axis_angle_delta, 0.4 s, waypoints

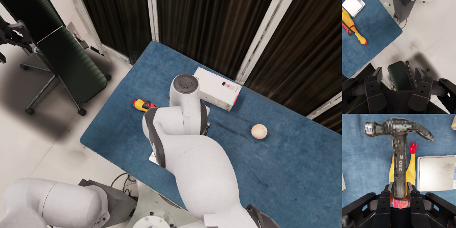R 448 122 118, -1 0 -100, -100 -6 1, 22. L 253 522 510, 0 0 -100, -79 61 0, 58. Camera 161 -19 1092, 28 18 -94, 55 -84 0

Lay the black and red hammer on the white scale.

right position: -5.6 1.3 0.0; rotation: -0.06 -0.07 -1.00 6.1; gripper: 0.0
left position: 0.0 0.0 0.0; rotation: 0.66 -0.75 0.10 0.1; gripper: 5.8
